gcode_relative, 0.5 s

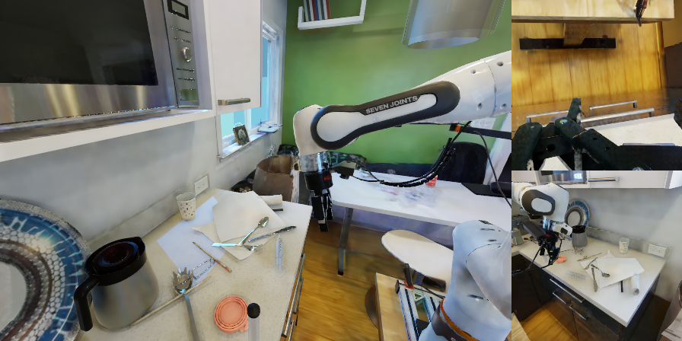R 362 -11 195, -31 19 -93, 6 98 19, 87. Camera 337 536 567, 40 -84 -36, -91 -42 0

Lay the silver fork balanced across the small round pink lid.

G91 G1 X48.2 Y-1.8 Z-14.2 A-1.5 B-3.4 C3.1 S87.4
